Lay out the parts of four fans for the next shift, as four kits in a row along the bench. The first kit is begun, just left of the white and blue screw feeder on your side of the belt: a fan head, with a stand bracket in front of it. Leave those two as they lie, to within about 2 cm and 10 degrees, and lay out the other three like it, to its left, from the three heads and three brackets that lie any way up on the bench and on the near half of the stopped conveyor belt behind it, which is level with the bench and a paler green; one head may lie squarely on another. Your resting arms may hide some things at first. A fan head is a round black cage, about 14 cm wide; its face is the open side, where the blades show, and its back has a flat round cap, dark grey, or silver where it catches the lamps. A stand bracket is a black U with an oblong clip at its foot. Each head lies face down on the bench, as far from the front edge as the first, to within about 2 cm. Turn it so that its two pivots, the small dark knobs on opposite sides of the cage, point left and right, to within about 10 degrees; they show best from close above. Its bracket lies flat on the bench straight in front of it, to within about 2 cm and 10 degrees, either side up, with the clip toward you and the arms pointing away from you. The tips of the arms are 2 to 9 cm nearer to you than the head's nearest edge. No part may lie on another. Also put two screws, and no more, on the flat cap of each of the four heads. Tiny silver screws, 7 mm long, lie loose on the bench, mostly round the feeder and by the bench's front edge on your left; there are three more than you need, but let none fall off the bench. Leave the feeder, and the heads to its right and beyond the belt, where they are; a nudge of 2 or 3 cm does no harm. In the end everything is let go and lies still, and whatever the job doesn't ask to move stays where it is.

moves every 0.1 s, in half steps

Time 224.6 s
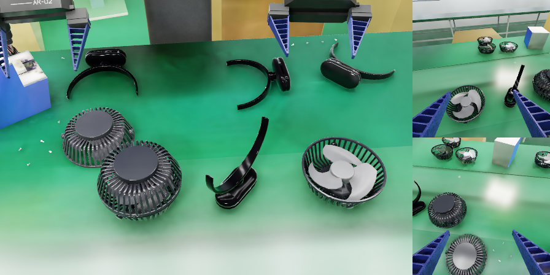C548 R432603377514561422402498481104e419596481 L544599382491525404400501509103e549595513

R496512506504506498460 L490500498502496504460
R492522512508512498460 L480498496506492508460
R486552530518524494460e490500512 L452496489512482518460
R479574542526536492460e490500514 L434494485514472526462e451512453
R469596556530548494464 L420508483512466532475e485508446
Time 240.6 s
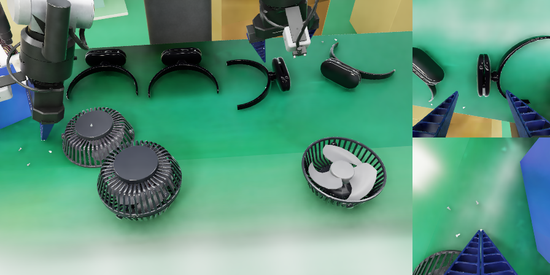C548 R413653388465592482457502590004e408586457 L540638432515599506402515487079e586554453

R512462496498494500498 L496530506494502498500
R524450494494488502498 L494544506494502496500
R552448495488476504498 L494552508496500498500e488518500
R572454501486464506498 L498554504e490518500
R594466505484456510498 L502544502
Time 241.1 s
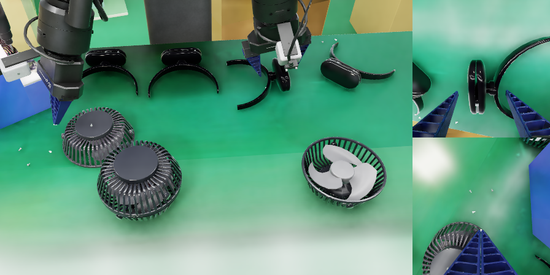C548 R425642388466588468440506580004e408587459 L538649433516599502402516487079e584559453

R604472505482454514498 L502534502
R594484507486460512498 L502520500
R576492505488468512498 L502510500
R548500499492480508498 L500504498500502500460
R528508498496488502498 L500502498500502500460
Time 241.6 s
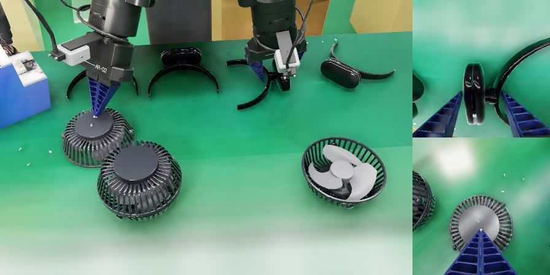C548 R443640390469581451420506559004e412589460 L538653433516599502402516488057e583561454

R508508496 L500502498500500500468
R504506498 L500502498500500500486
R500502496498500500514 L500500498500500500486
R500500496498500500511 L500500498500500500486
R500500498498500500506
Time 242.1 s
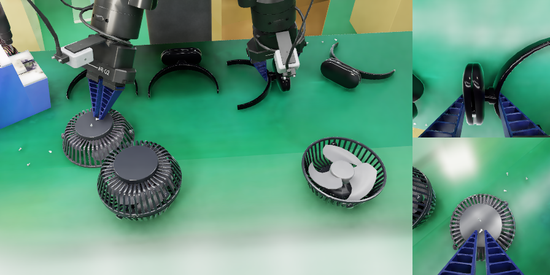C548 R444641390470581450419506558014e412589460 L538653433516599502402516488048e582561454

R502498498
R502498498
hold
R502492496 L500492500498498500490
R502484496 L500482500
R512468482504496498500 L496472506498484500490
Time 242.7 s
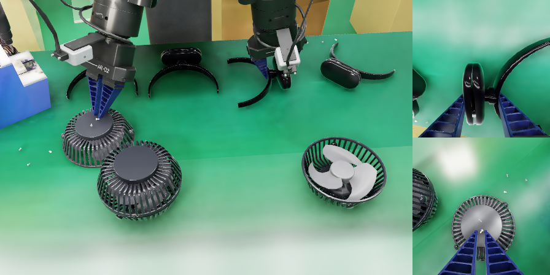C548 R444639390470581450418506558014e413588458 L539651434517599503403517485048e583560454

R520458470508494498500 L490466510498472502490
R533452444512490496540 L484474516496456506490
R545456431516488496540 L482484520496442506490
R549454417516488496540 L480490526498438506490
R551460417520484494540 L480492524498436506490
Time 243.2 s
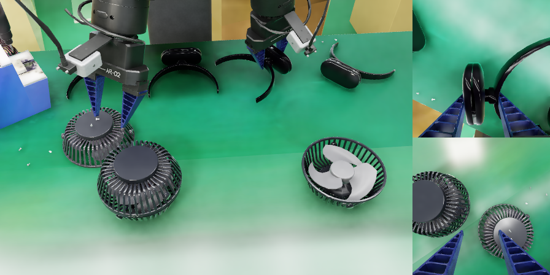C548 R455629374479589459412501548068e424578442 L535647440511599507421513441048e586562458

R551460415518484494535e549414415 L480494526500434504490
R551462415518486494518e555400419 L480496526500434502490
R541464421516486496505 L478496526500436502490
R539470433514488494500 L478494526502434502490
R527482456510494496500 L480496524502434502490
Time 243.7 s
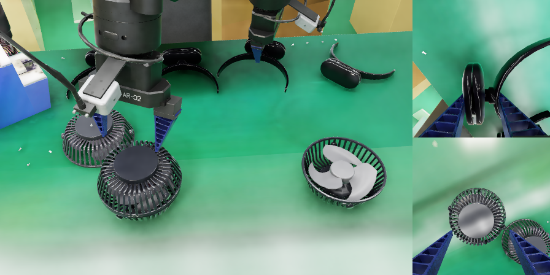C548 R468621355489595471406500535094e439556426 L530647448504599514471514405048e587566465

R512488474506498498500 L480498524502436500490
R504496490 L482506520504450500490
R502496498 L484514514504462500490
L492520504500474500490
Re494490496 L496522500500488500490
